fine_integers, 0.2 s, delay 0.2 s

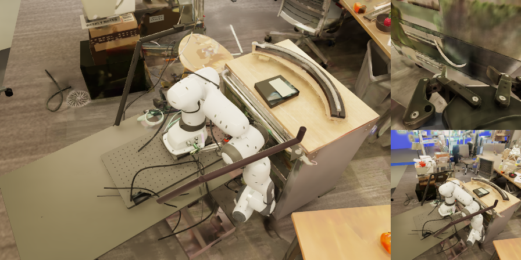R 259 282 -448, -46 77 -45, 86 51 1, 87. Camera 895 -504 1239, -54 31 -78, 50 87 0
25904,28246,-44812,-10327,-18302,-6419,8700

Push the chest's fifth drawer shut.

26006,28419,-44934,-10340,-18287,-6445,8696
